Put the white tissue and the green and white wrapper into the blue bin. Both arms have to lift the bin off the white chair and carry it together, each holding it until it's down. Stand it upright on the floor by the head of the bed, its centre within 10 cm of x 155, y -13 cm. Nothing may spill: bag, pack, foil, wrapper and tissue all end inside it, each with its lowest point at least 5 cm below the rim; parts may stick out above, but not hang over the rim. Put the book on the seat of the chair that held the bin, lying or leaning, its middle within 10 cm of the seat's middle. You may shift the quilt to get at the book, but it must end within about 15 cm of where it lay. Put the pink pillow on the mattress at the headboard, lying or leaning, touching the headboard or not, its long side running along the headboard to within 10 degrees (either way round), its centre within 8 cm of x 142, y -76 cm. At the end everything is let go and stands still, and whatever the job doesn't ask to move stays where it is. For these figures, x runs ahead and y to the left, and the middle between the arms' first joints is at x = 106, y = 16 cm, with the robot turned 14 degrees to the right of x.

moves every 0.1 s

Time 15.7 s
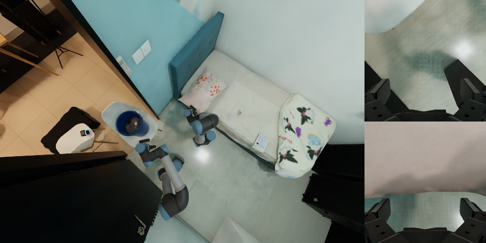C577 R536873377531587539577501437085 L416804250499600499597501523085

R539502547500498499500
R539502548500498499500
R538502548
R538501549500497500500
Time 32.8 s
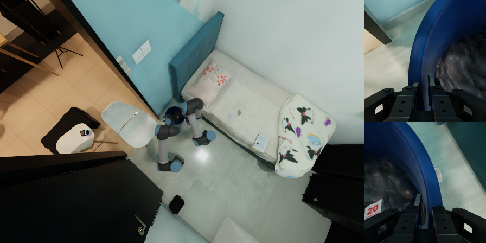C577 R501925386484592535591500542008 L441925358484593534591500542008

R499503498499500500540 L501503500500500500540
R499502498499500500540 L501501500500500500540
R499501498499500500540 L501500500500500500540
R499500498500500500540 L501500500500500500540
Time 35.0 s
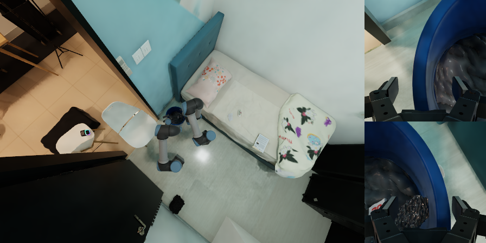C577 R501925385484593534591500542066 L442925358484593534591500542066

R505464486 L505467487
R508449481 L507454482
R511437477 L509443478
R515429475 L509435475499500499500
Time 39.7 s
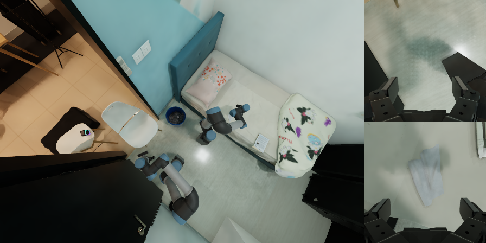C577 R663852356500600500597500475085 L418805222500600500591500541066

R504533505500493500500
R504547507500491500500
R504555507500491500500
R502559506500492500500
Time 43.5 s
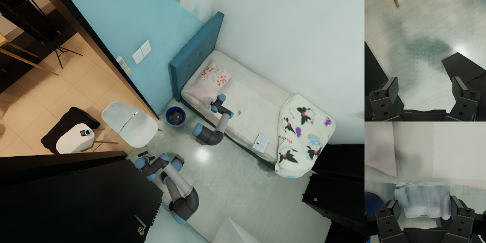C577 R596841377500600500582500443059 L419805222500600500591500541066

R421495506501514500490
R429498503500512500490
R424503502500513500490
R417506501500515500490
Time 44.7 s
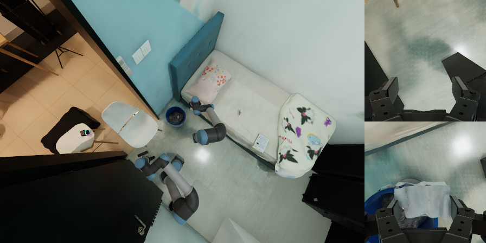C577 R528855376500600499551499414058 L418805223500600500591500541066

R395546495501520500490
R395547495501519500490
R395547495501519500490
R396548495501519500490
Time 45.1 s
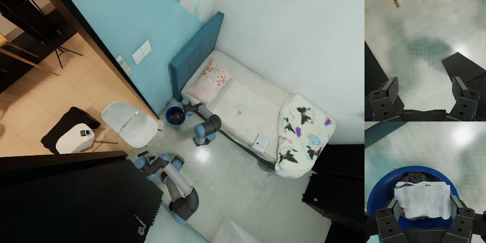C577 R503866374500600499537499407058 L418805223500600500591500541066

R396548495501520500490
R396548495501520500490
R403545496501518500490
R410541496501517500490
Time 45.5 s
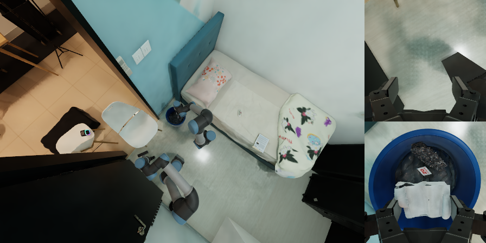C577 R479878372501600499521499402058 L418805223500600500591500541066

R427533497501513501490
R442526498501511501490
R461516499501507501490
R476509501500504500490
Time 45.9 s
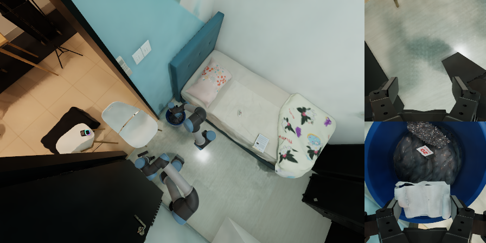C577 R465885371500600500512499401058 L418805223500600500591500541066

R486504502
R492501502
R495499502
R497499502
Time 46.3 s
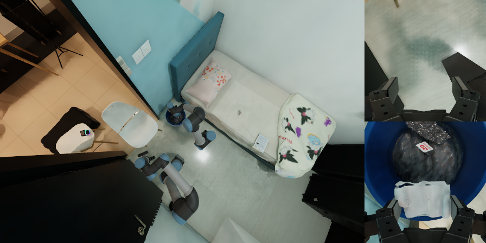C577 R462886371501600499511499401058 L418805223500600500591500541066

R498498502
R499499502
hold
hold
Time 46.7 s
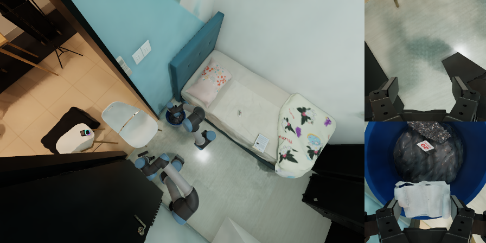C577 R462886371501600499511499401058 L418805223500600500591500541066

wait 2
R502508499
R503516498
R505532497
R507546496
R507558496
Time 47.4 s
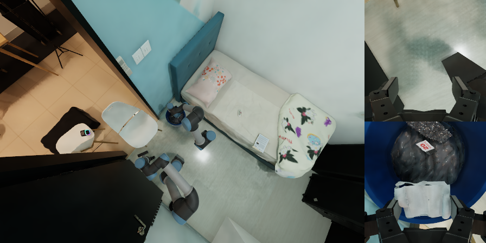C577 R462892371500600500511499401058 L418805223500600500591500541066

R508565496
R506569497
R505572498
R504573499
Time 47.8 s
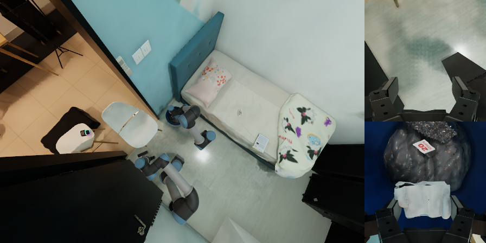C577 R463908370500600499511499401058 L418805223500600500591500541066

R503574499
R502573500
R502571500
R501562500
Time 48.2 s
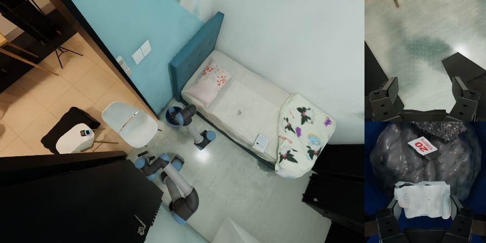C577 R464926370501600499511499401058 L418805223500600500591500541066

R501554501
R501543501
R501534501
R501523501501500501522
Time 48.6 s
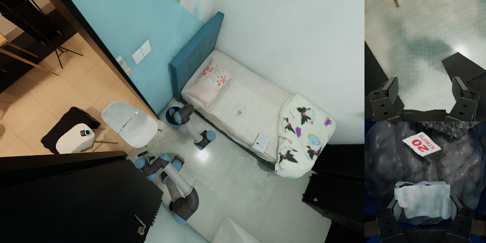C577 R464937370501600499511499401058 L418805223500600500591500541066

R501514501501500501522
R500507501501500500522
R500503501500500500522
R500501501500500500516
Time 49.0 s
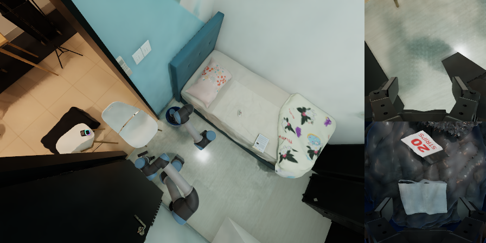C577 R464939370500600500511500401080 L418805223500600500591500541066

hold
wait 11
R500490500
R500480500
R500462500
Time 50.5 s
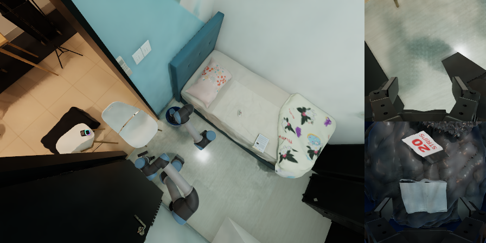C577 R464938370500600500511500401080 L418805223500600500591500541066

R500447500
R500434500
R500426500
R502421499
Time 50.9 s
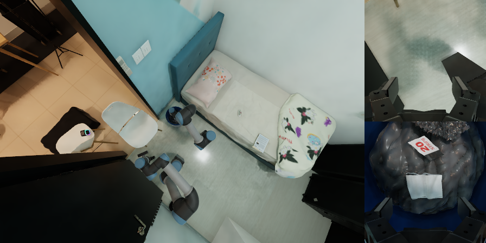C577 R464923370500600500511500401080 L418805223500600500591500541066

R503419499
R517419500500498500500
R530420501500495500500
R553427502500491500500
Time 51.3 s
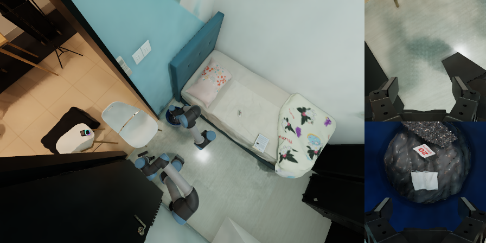C577 R467904371500600500512500401080 L418805223500600500591500541066

R571434503500487500500
R585441503500484500500
R594445504500482500500
R598448504500482500494
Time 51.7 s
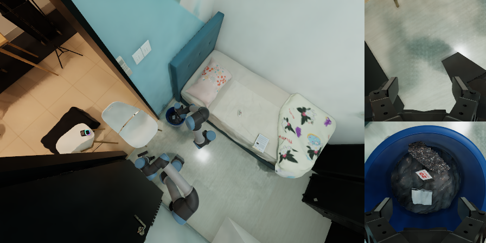C577 R486889372500600500524500403080 L418805223500600500591500541066

R601449504500481500494
R601449503500481500492
R602450503500481500490
R602450503500481500500
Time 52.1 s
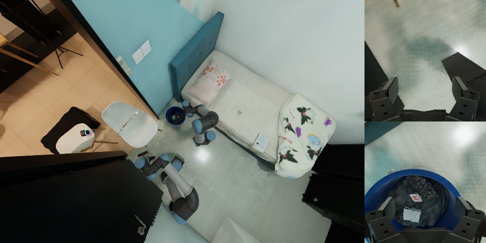C577 R510876374500600500540500408073 L418805223500600500591500541066

R602450503500481500500
R602451503500481500500
R602453503500481500500
R604456502500481500500
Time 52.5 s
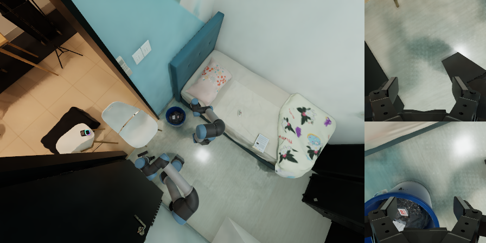C577 R535864376500600500554500416070 L418805223500600500591500541066

R605460502500481500500
R607465502500481500500
R608469502500481500500
R603476501500482500494
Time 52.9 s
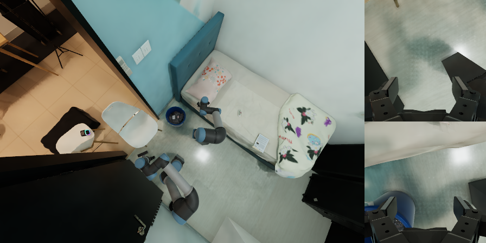C577 R561855378500600500566500425070 L418805223500600500591500541066

R598481501500483500494
R585486500500486500494
R574490501500488500490
R573492501500488500500
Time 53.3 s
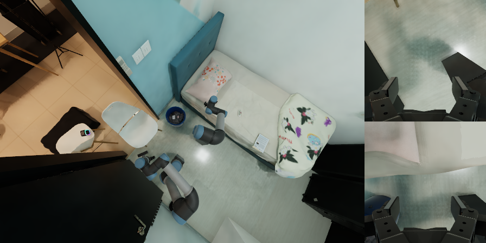C577 R582851378500600500575500434064 L418805223500600500591500541066

R576493502500488500500
R587494501500486500500
R597495500500484500500
R606497499500483500500
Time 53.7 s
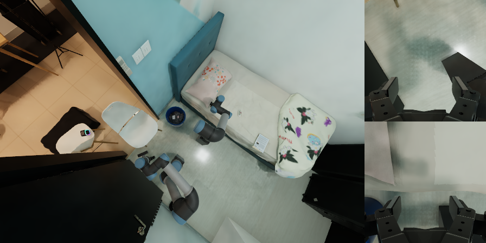C577 R602850379500600500582500443060 L418805223500600500591500541066

R611498498500482500500
R613499496500481500490
R614500495500481500490
R615501493500481500490
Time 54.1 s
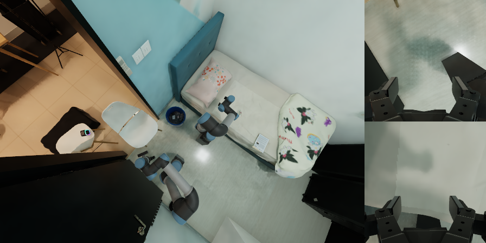C577 R628850379500600500590500457055 L418805223500600500591500541066

R615502492500481500490
R616503491500481500500
R616503491500481499500
R615504491500481499500
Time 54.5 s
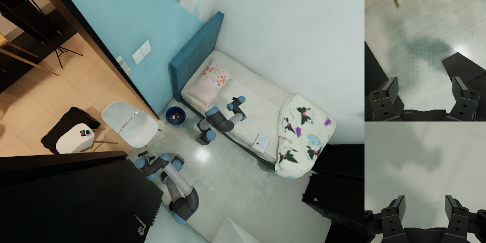C577 R656850377500600500596500472050 L418805223500600500591500541066

R615504491500481499500
R607504492500483500500
R599504492500484500500
R580504493500487500500
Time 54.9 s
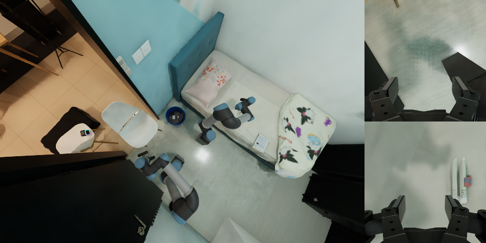C577 R682851376500600500599500486050 L418805223500600500591500541066

R563503494500490500500
R542503496500493500500
R525502498500496500500
R514502499
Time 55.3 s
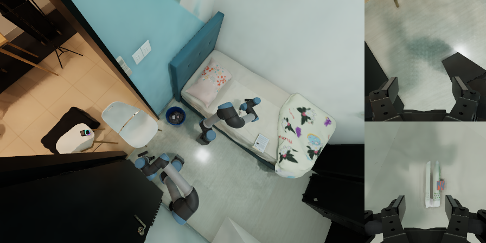C577 R693851375500600500600500493050 L418805223500600500591500541066

R507501500
R504501500
R502501500
hold
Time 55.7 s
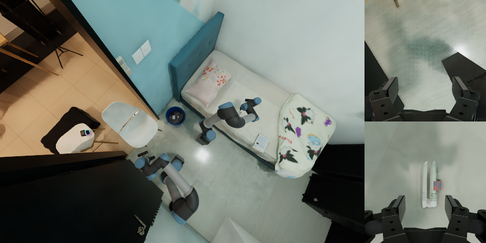C577 R695851375500600500600500493050 L418805223500600500591500541066

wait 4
R501508503
R503516505
R505531509
R507543513500501500500
R506551513
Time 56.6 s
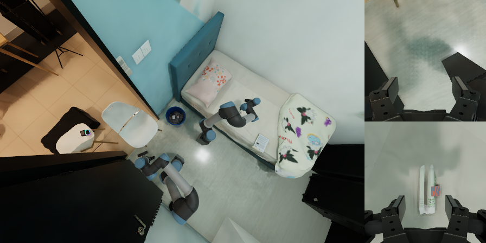C577 R696857377500600500600500493050 L418805223500600500591500541066

R505556513
R503555509
R501553506
R499544504
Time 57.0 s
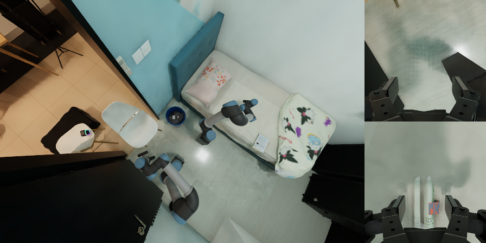C577 R698870379500600500600500492050 L418805223500600500591500541066

R498535502
R497526501
R497520501
R497514501
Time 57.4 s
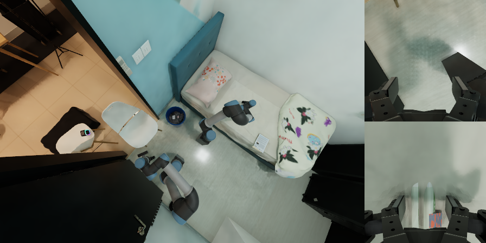C577 R698877379500600500600500492050 L418805223500600500591500541066

R497509501
R497505501
R497503501
R497502501
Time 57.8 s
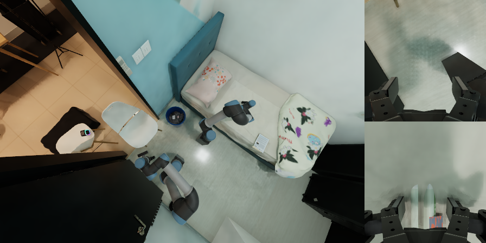C577 R698878379501600500600499492050 L418805223500600500591500541066

R497502501
R498502500
R498502500
R498502501
R497502501
R497502501
R497502500
R498502500
R498502500
R498498501
R497494501
R497494500
R498495500
R499495500500500500495
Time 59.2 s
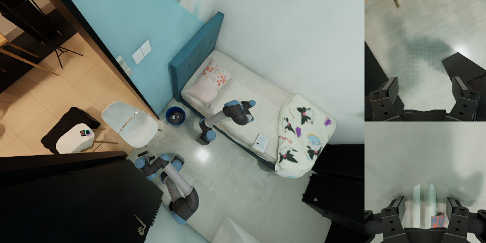C577 R697878379500600500600500492050 L418805223500600500591500541066

R500496501500500500495
R500497501500500500488
R500497501500500500488
R500497501500500500460
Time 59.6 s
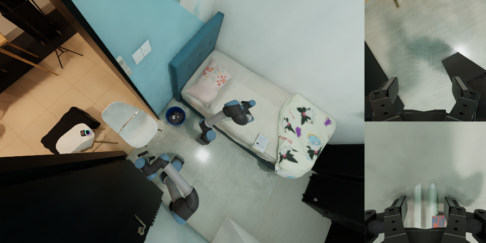C577 R697878379500600500600500492041 L418805223500600500591500541066

R501497501500500500460
R501498500500500500462
R501498500500500500463
R501499500500500500477
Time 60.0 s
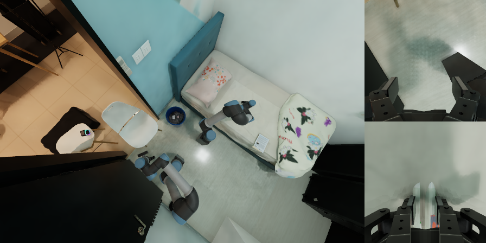C577 R697877379500600500600500492023 L418805223500600500591500541066

R501500500500500500478
R501500500500500500478
hold
R500491500
R500481500
R497463499500501500490
R494448500
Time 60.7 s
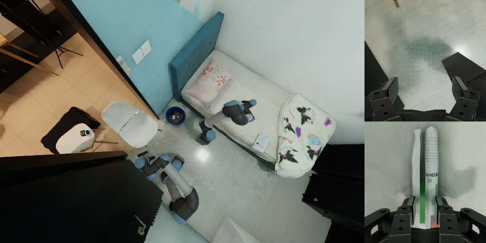C577 R697873379500600500600500492023 L418805223500600500591500541066

R472445499500505500490
R451445500500508500490
R427456499500513500490
R409466499500516500490
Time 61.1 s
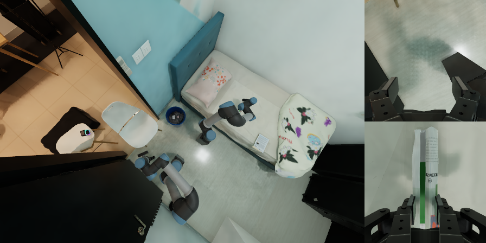C577 R688860379500600500599500486023 L418805223500600500591500541066

R397475499500518500490
R390481498500518500490
R387484498500519500490
R385485497500519500490
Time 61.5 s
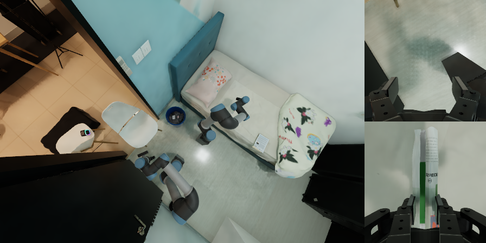C577 R663854379500600500596500471023 L418805223500600500591500541066

R385486497500519500490
R385486497500519500490
R385488497500519500490
R384489497500520500490
